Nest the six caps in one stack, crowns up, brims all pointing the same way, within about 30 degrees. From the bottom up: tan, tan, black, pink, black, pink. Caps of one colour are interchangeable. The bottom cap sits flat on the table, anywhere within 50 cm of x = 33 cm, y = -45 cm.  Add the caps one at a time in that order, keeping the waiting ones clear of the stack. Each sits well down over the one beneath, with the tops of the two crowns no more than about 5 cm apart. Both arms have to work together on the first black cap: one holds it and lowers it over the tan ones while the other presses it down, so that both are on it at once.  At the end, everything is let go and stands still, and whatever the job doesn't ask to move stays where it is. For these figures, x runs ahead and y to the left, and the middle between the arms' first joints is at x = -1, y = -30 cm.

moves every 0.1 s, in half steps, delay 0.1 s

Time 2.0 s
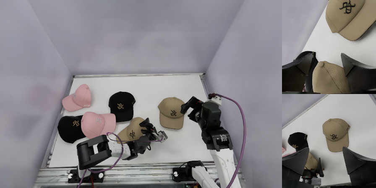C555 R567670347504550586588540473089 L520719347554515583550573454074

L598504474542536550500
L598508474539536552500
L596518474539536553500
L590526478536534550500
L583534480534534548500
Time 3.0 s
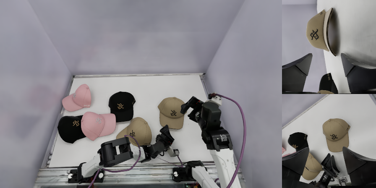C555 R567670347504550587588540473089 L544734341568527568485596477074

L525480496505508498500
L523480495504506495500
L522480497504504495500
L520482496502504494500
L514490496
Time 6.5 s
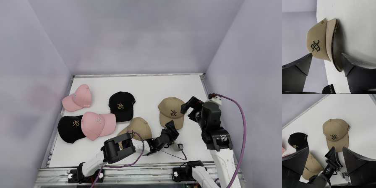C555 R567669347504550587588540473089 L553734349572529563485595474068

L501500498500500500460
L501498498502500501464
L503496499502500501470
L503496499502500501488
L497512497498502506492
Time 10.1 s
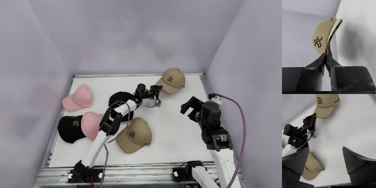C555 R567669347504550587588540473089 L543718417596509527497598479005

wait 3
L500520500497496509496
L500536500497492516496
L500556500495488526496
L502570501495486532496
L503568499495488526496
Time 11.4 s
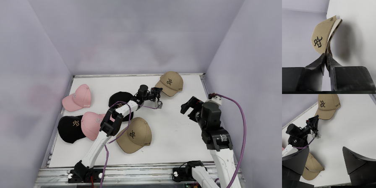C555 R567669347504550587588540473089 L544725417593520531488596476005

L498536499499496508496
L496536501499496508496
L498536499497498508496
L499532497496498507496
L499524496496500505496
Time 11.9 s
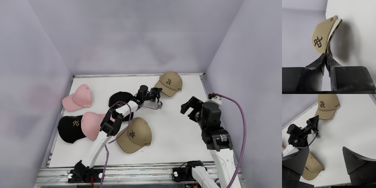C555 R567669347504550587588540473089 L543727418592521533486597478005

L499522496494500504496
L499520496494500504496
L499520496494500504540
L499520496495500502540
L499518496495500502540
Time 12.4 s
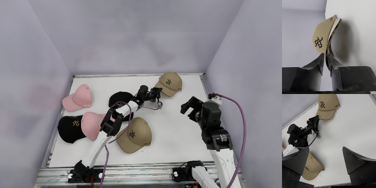C555 R567669347504550587588540473089 L543728418592522533485596478026

L499512497496500501518
L498504499498500499514
L498500499498500499507
hold
hold
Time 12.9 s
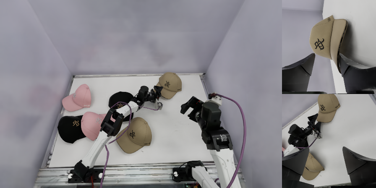C555 R567669347504550587588540473089 L543730417592523533484596476060

L500496500
L498502499
L497510497
L495514496
L497510497
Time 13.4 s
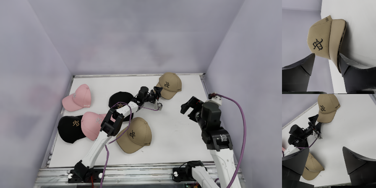C555 R567669347504550587588540473089 L543733416591525532483595475060

R488502498498494493500
R475504498494490485500 L499490502504500495500
R456512493495482473500 L491490497504500495500
R448520491497480461500 L482490490
R441538486500476449500 L469488481
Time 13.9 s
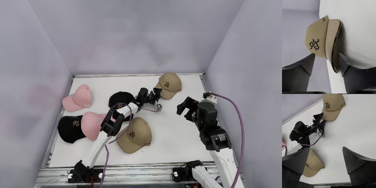C555 R559669347497549587591536482089 L542735415592524532483596476060

R438550483505476442500 L456482474
R434564482509478437491 L446482467
R432570483514480435491 L439482462
R426568483520484435486 L438462477496498499500
R422568482525486434492 L439440492496496499500
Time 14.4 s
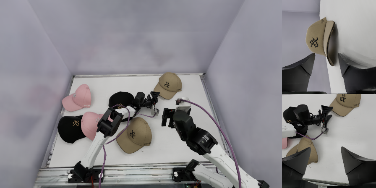C555 R538677341487548587599508511079 L536735408592523532484596478059

R417568476527488435488 L429408509498486499500
R417566471528490438493 L416376516500480500500
R417568465528492438491 L387352529504466499500
R419564459528492438495 L364336544511456499500
R422564456528492436493 L341348551511450499500
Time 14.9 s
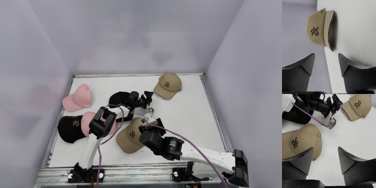C555 R513693332486544588590469530064 L522728406587529539482594471060

R420558456528492436500 L329374549508448503500
R418544455531490441500 L323402543501450503500
R423540452532488439500 L323414536499452502500
R432544451532486437500 L325418531499458502500
R438546453535484434500 L323416528500460500500
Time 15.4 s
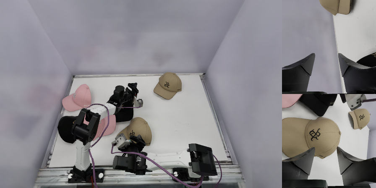C555 R489710319487540591568437537059 L492711413572530563488594469060

R440546454538482433500 L323418524500464500500
R442546455540478431500 L324420520501466498500
R453548465537480436500 L325426516501468498500
R462550474535480442500 L327432512499470497500
R482544496527488459500 L330436509499474497500
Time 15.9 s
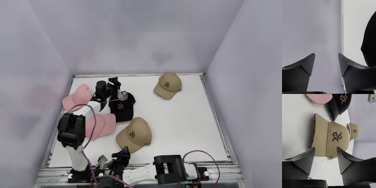C555 R473726307484532593535413536059 L458701419555532578495594465060

R496538511522494472500 L333436506499476497500
R505512516519500483500 L351432502501480496500
R511496517517502489500 L368422503506484496500
R519490517517504489500 L400412502510490497500
R521488518517504489500 L423406503511494498500
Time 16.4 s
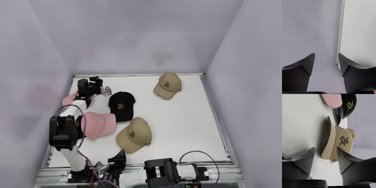C555 R469733305481531593523409534059 L426701421539537584503591458060

R524490517517504487500 L456414500513500498500
R524490517517506487500 L482420498513504498500
R524492517515504488500 L495426496515506501500
R521496512510504489500 L499426497515504501500
R516498508507502492500 L496424499515504501500
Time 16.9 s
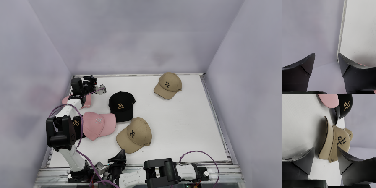C555 R470732306483526595521407530059 L419699421537538585506590457060

R509498505 L496424499516504501500
R505500504 L496428499516504501500
R503502503 L496446501512502502500
R501502503 L496476501506500500500
L499504504
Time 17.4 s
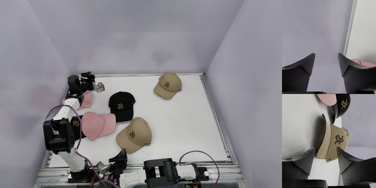C555 R471732307484524596519405527059 L418688421538531587505593464060

L499520502
L499520502
L499520502
R492512504492498499500 L499520502
R487520508485498499500 L499520502
R481522525485498499500 L499520502
R476522538485496501500 L499520502
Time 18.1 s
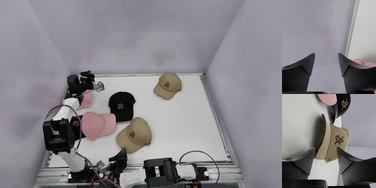C555 R471732308485525596518405527059 L418687421538530587505594465060

R473518548486496504500 L497520501
R470512551488494504500 L498520499
R464502543489494507500 L500518500
R464496532490492509500 L498512499
R467496516492492510500 L497504501
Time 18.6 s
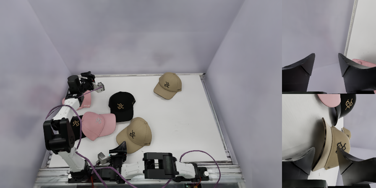C555 R471735319488528595515406530059 L418689421538531587505593464060

R472496503492490510500
R474496495492492510500
R477496494492492510500
R479494495492494510500
R479494495492494510500
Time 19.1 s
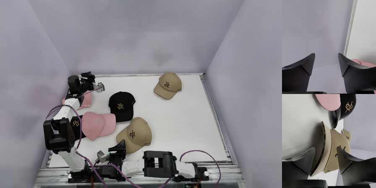C555 R470735321487529595514406531059 L418690421538532587505593464060

R483494494494496511500
R485492495497496509500
R489490496497498508500
R494488498
R498488499
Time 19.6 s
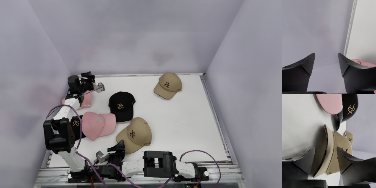C555 R467736320484531594517407534059 L418690421538532587505593464060

R498488499
R500492500
hold
hold
hold
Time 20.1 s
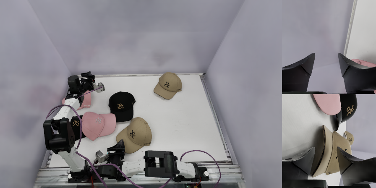C555 R467735320483531593518408534059 L418690421538532587505593464060

R510500495
R518500489
R518500491500500500460
R516500491501500498460
R511504491503500499460
R507506492501500498478
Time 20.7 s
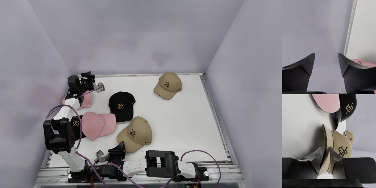C555 R469734320484531594519408534020 L418690421538532587505593464060

R505510491499498497483
R503518491497496497488
R503518491496496499489
R503518491496496499489
R506494494
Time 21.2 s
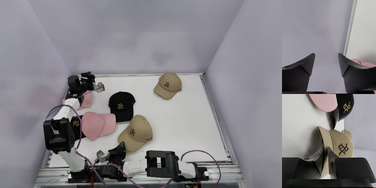C555 R470732320485529595519407531012 L418690421538532587505593464060

R508470494
R522432499499496497490
R535402503504496495490
R566390518508492490490
R591392531510488482492
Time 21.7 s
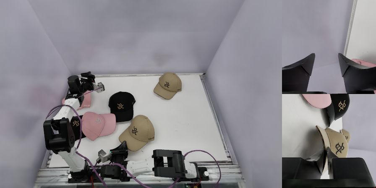C555 R474724319483529594518407532008 L418690421538532587505593464060

R603408559511486480495
R600410583513488481500
R588408613515492493500
R580406625517492500496
R569410632521490507496
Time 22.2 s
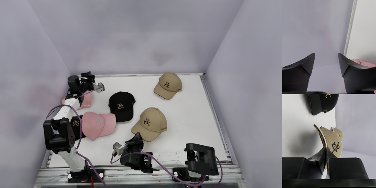C555 R496711330477531592509406534006 L418690421538532587505593464060

R561414637524486510496
R553418641527484514496
R549418642530482517496
R544414644531482519496
R542410643535480521496
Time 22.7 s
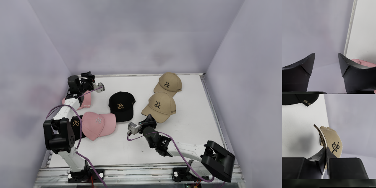C555 R513703356473525593515406529006 L418690421538532587505593464060

R540408647538480519496
R537410650538480517496
R534414653539480516496
R534406660543478517496
R534406647545480516496
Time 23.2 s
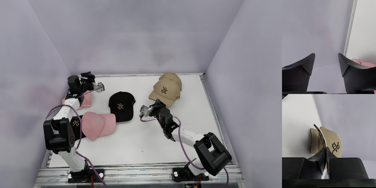C555 R527701385466516593524406525006 L418690421538532587505593464060

R534412636545482511496
R526420608542486508496
R522422590539488505496
R513422560537492504496
R510420539535496502496
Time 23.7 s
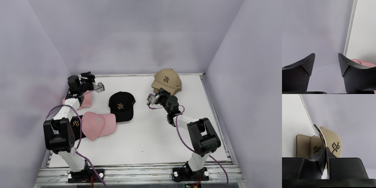C555 R533700402459509591528406522006 L418690421538532587505593464060

R505422527534500501496
R508424526532502500496
R512428525530506500496
R514430526530506500496
R515434524528506499496
